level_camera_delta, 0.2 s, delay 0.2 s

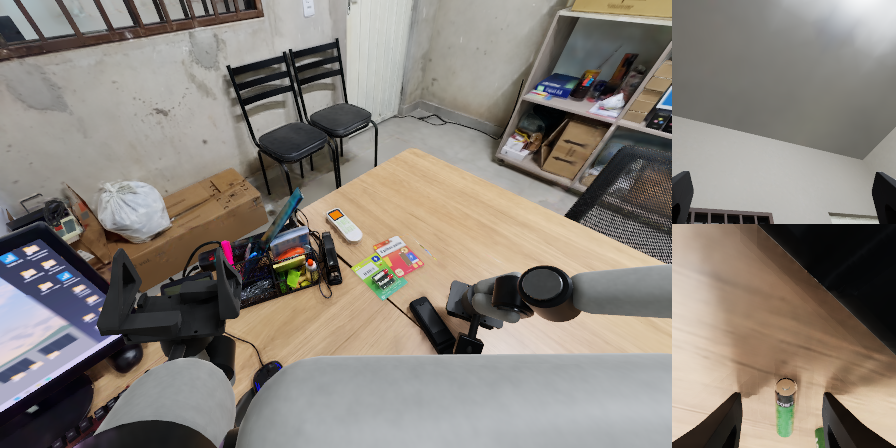R 277 585 287, 12 96 27, -91 0 41, 40. L -180 230 175, 18 -95 26, 95 23 19, 89. Base. Camera 602, -2 72 70, 100 2 0

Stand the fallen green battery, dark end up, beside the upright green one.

R500504500500500500499 L500500500500500500500 B500500500
